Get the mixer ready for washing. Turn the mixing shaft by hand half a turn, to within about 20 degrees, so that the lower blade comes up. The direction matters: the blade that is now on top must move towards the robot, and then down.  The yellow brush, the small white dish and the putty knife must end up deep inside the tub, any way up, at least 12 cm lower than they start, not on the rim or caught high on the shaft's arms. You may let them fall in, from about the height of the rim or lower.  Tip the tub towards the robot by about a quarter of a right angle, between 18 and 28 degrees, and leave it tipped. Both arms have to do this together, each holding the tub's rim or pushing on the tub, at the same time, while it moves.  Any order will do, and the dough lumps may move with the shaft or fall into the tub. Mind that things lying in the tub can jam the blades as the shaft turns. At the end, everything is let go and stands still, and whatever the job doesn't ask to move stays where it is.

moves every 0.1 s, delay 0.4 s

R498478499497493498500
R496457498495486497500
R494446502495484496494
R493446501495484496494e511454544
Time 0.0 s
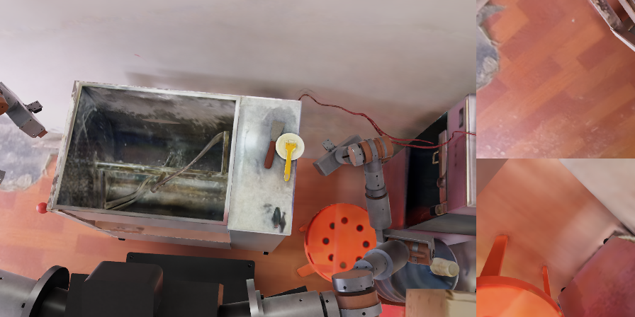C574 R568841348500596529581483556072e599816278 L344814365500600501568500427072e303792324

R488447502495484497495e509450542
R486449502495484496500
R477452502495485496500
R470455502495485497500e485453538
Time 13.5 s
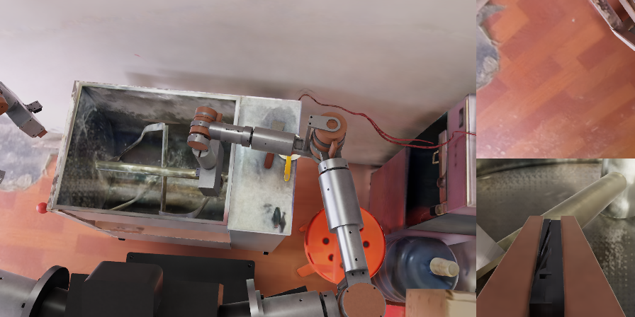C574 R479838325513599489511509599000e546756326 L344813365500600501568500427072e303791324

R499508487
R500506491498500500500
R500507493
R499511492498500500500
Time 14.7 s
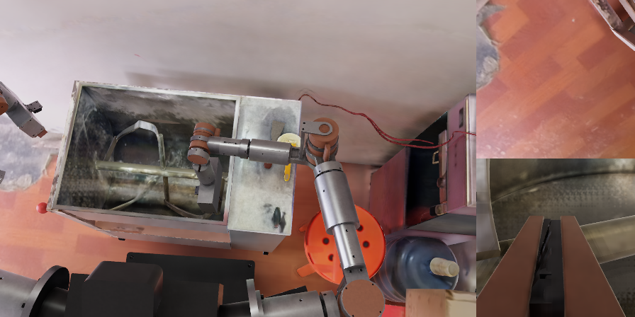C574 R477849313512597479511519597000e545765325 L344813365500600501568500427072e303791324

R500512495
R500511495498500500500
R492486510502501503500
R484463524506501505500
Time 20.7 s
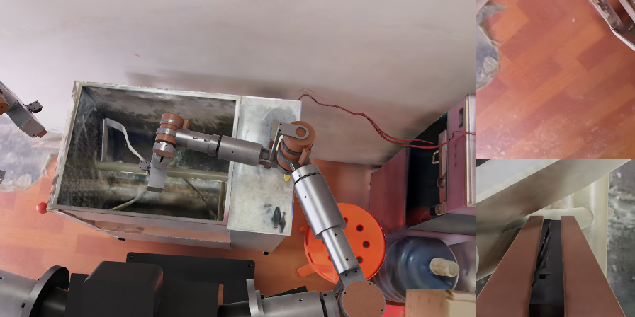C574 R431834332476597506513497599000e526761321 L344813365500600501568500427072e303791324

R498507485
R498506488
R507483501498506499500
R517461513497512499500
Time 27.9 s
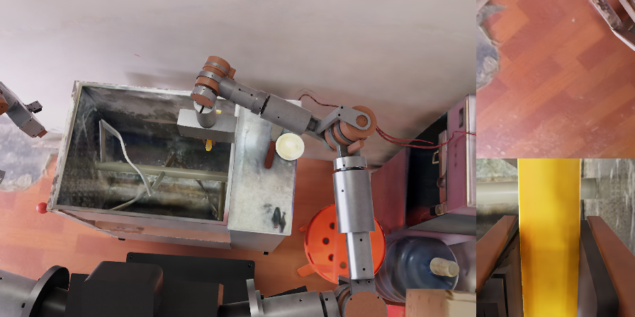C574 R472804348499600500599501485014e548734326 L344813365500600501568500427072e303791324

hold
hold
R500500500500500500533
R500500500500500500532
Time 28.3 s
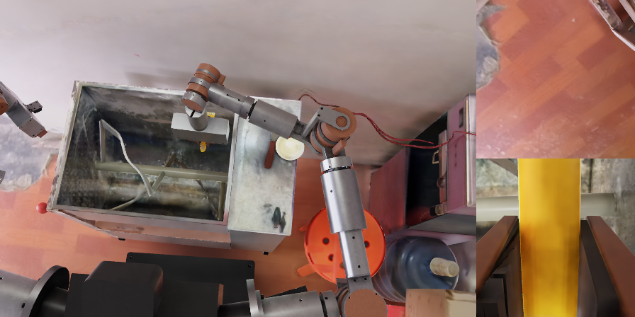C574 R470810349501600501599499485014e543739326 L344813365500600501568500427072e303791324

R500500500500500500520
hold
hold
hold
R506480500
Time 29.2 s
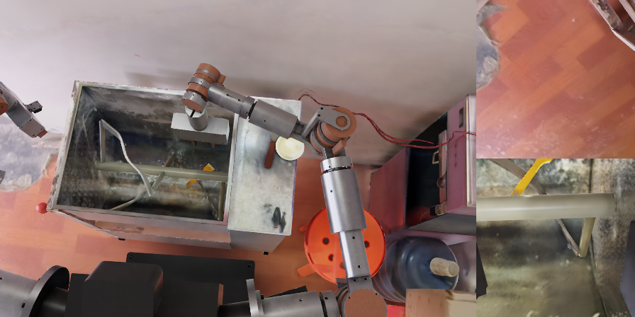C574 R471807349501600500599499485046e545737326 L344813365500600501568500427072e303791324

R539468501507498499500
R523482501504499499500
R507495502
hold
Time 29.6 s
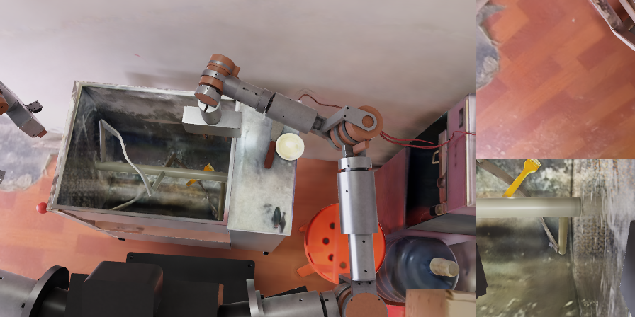C574 R483791349501600508599500488046e555728326 L344813365500600501568500427072e303791324

hold
hold
R507502502e508501500
R527509508501500500500e527502497
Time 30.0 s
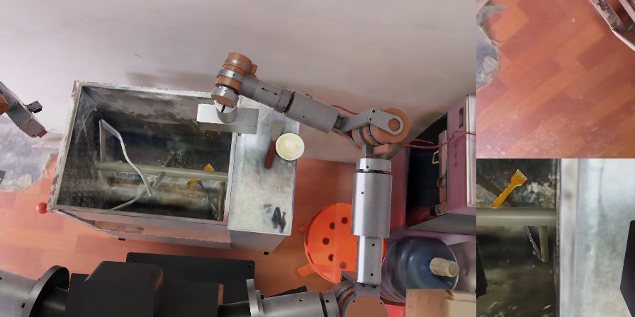C574 R489786349502599512599499489046e564724324 L344813365500600501568500427072e303791324

R552518512502501500500e550503493
R572527510e568505486
R583532501e576506478
R584534491e575507470
R574532483499501500500e566507467
R557526480498500500500e550506470
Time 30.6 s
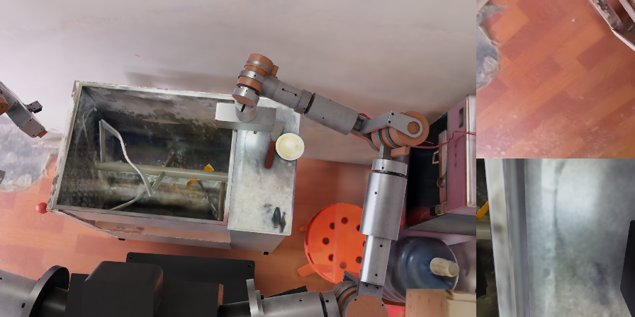C574 R507793353502599514599500489046e580725320 L344813365500600501568500427072e303791324

R535516485e530504480
R514506494e512502492
R503501499
hold
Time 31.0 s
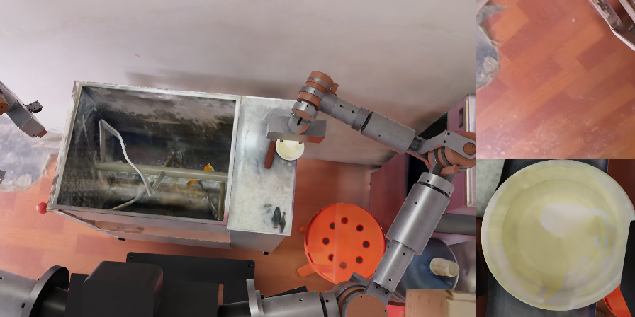C574 R538806347502599512599500488046e604728311 L344813365500600501568500427072e303791324

hold
hold
R500504501494500501500
R501508503488500501500
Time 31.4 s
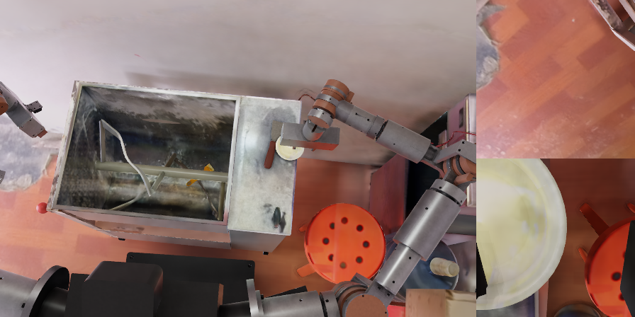C574 R541808345502599511599500488046e610729307 L344813365500600501568500427072e303791324

R500512503492501501500
R499514501
R500515499
R500515500
R501508500499500500460
R501502499499500500460
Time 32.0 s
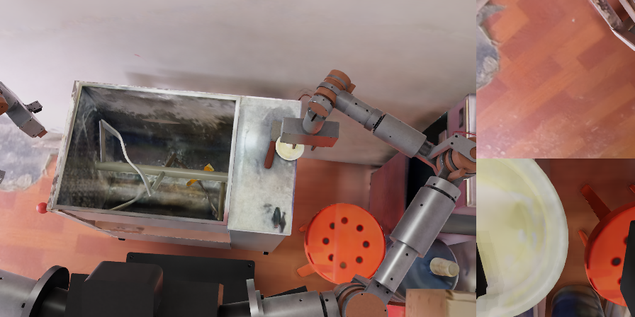C574 R541812346500600501599500489046e608732309 L344813365500600501568500427072e303791324

R500500500500500500473
R500500500500500500486
R500501500500500500487
R500501500500500500487
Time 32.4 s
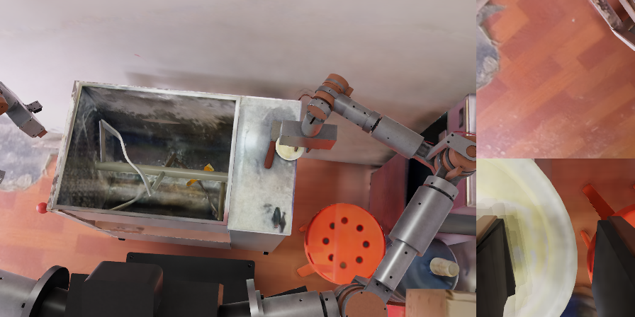C574 R541815346500600500599500489014e608733309 L344813365500600501568500427072e303791324

R499476500
R498452500
R482449503501500500489
R466456505501500500495
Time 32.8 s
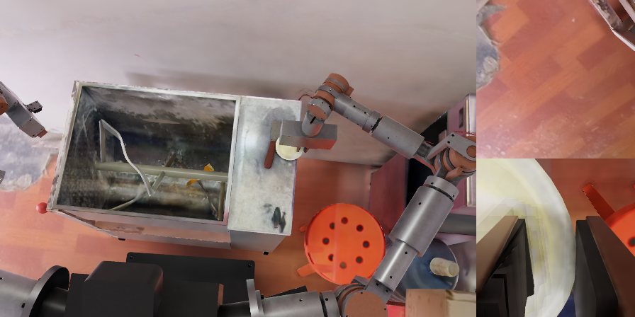C574 R541815346500600500599500489014e608732309 L344813365500600501568500427072e303791324

R455463505
R452467505
R450468504
R450469504
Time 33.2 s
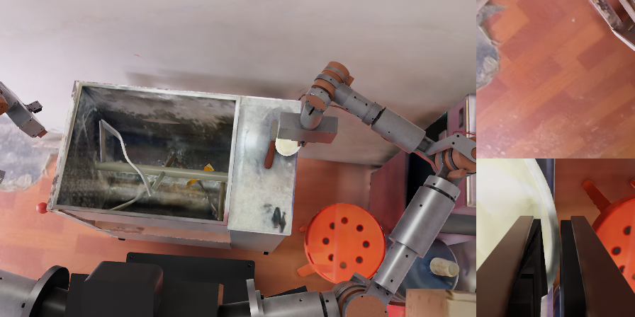C574 R535797346501600500599499489005e602726311 L344813365500600501568500427072e303791324

R451469504
R451469504
R450468504
R450468503
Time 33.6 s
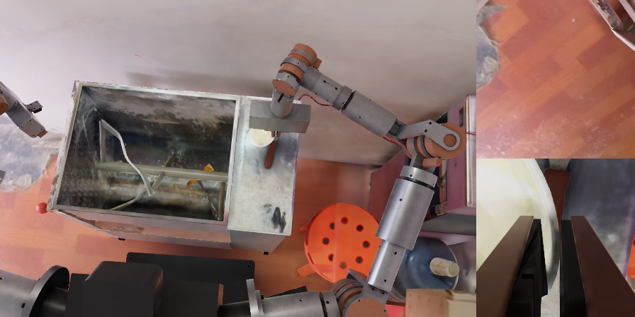C574 R514784348501600500599499489005e584719318 L344813365500600501568500427072e303791324

R470482501
R491495500
hold
hold
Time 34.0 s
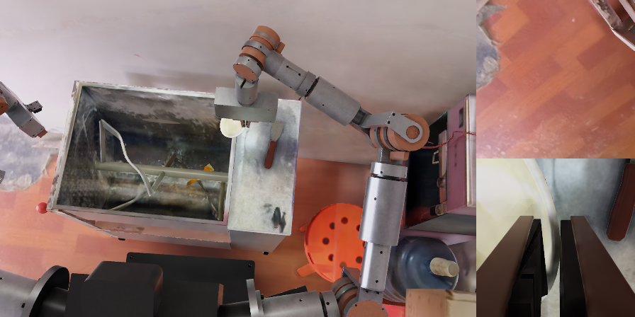C574 R494771351501600500599499488005e566713321 L344813365500600501568500427072e303791324

R490522506e492511505
R470569515e474536513
R457605515e462557516
R466590506e468550511
R485542498e485524504
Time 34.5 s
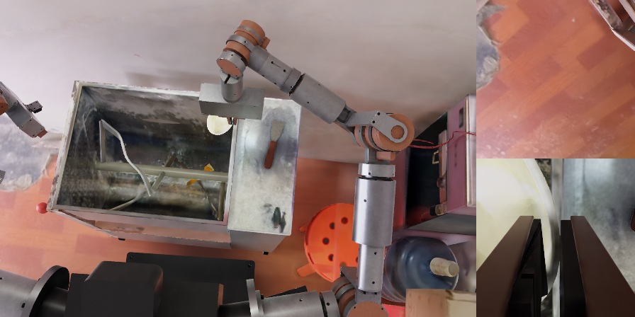C574 R490771352500600501599500488005e557716322 L344813365500600501568500427072e303791324

R497508498
hold
hold
hold
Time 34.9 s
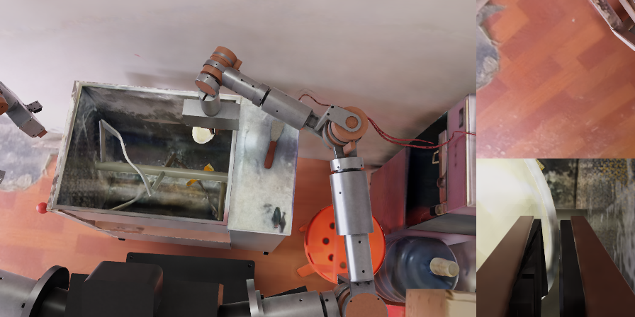C574 R477804355501600500599499489005e548729326 L344813365500600501568500427072e303791324

hold
R499500500500500500540
R500500500500500500540
R500500500500500500532
R500500500500500500508
hold
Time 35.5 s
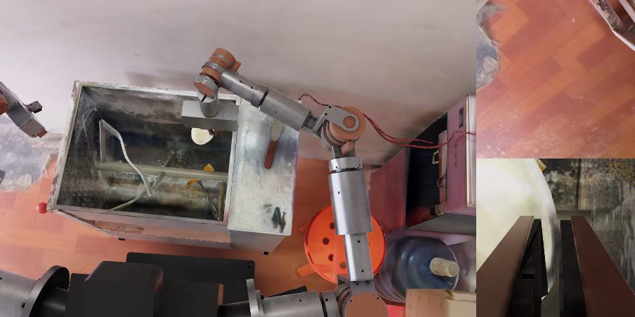C574 R477804356500600500599500489020e548730326 L344813365500600501568500427072e303791324

hold
hold
hold
R506481499
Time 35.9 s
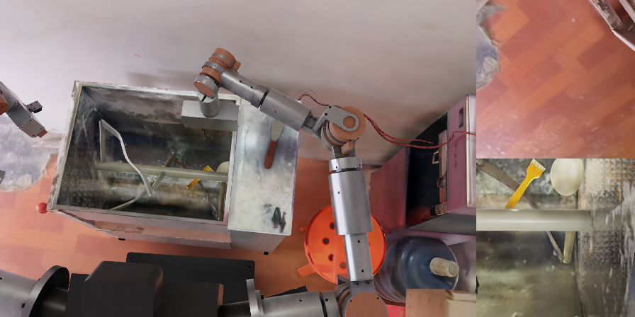C574 R477804356501600500599500489052e548730326 L344813365500600501568500427072e303791324

R512461498500501500500
R522459494501504500500
R531466489501507500500
R536470487500508500500
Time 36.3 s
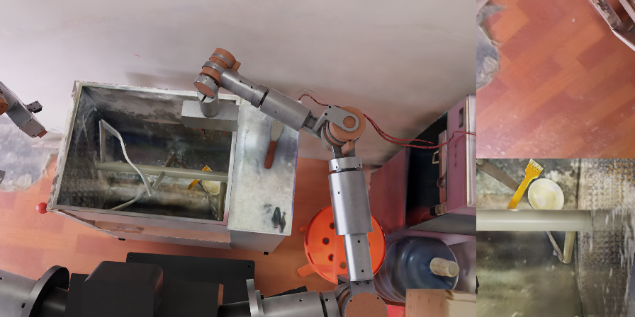C574 R478801356501600500599499489052e550728325 L344813365500600501568500427072e303791324

R537472487500507500500
R522484493501504500500
R507495499
hold
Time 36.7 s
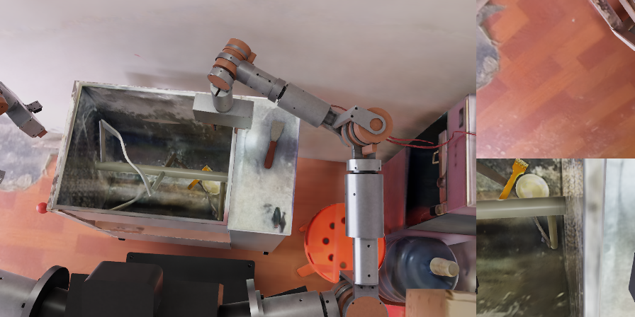C574 R490786351501600500598499480052e559721324 L344813365500600501568500427072e303791324

hold
hold
R506507501e507502500
R523527500501500500500e525505498
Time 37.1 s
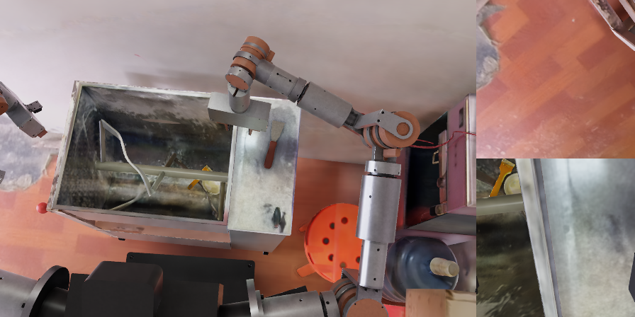C574 R495782349501600501597499477052e567717322 L344813365500600501568500427072e303791324

R542548495e544509494
R552558486e552511490
R550554478e548510488
R535536480498500500500e533507490
R515514491e513503496
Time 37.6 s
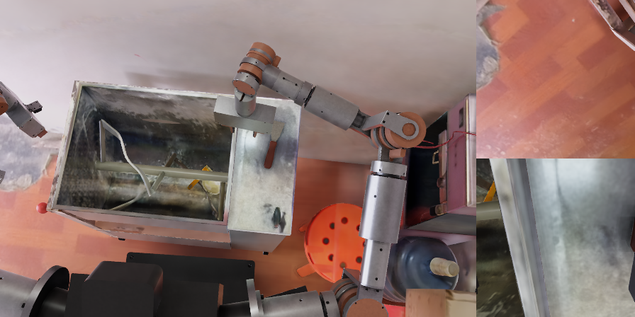C574 R503792349500600503597500478052e575719321 L344813365500600501568500427072e303791324

R503503499
hold
hold
hold
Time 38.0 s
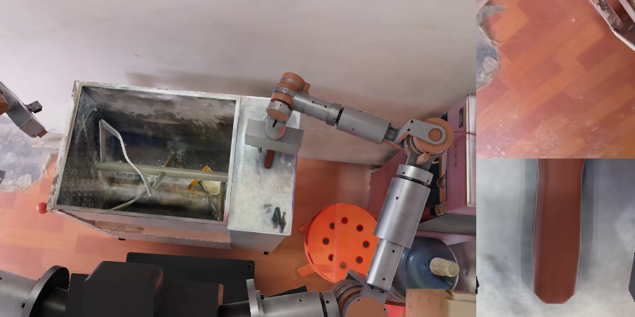C574 R518808342501600500597499477052e589722317 L344813365500600501568500427072e303791324

hold
R500504502500502500500
R500508504500504500500
R500511502
R500513500
R500515500
R500515500
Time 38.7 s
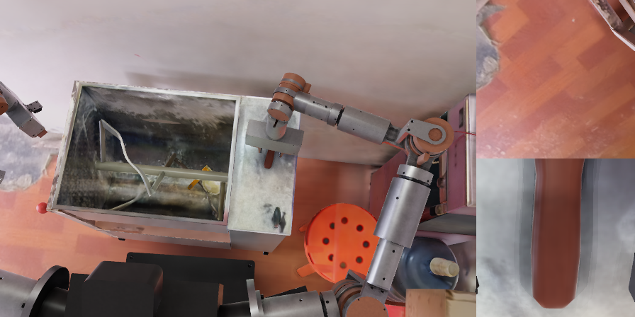C574 R518809342500600501597500475052e589723318 L344813365500600501568500427072e303791324

R500509499
R501503499500500500460
R500500500500500500460
R500500500500500500467
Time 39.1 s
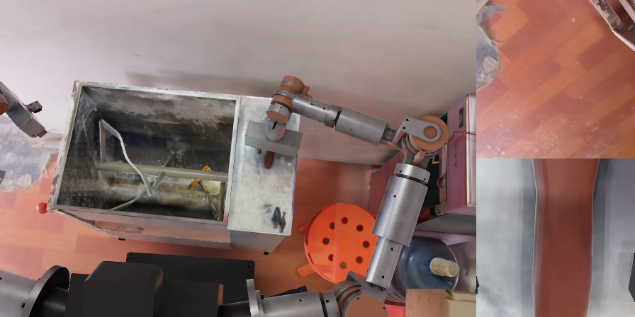C574 R517815343500600501597500474052e589725318 L344813365500600501568500427072e303791324

R500500500500500500477
R500500500500500500477
R500500500500500500477
R498476500
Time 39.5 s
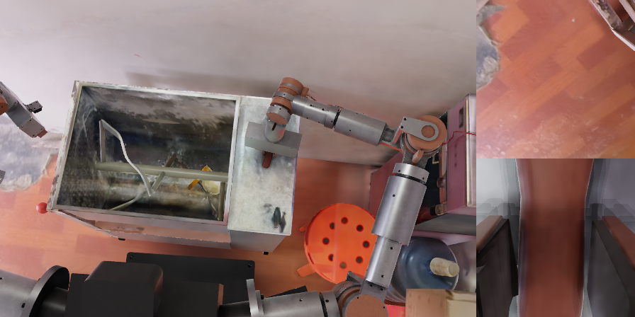C574 R517816343500600501597500474024e589726319 L344813365500600501568500427072e303791324

R496452501
R479448504
R466455505
R456461505
R452465506
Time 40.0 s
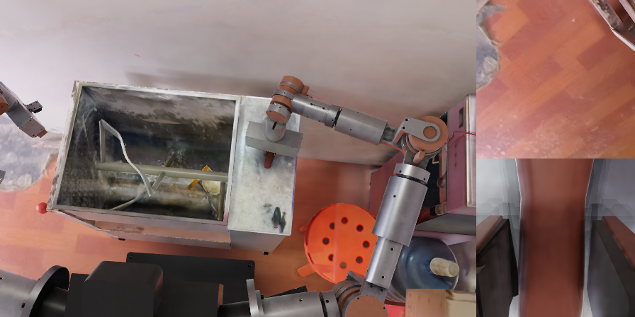C574 R517807342501600500596499473024e586722318 L344813365500600501568500427072e303791324

R451467505
R452467504
R472481502
R491495500
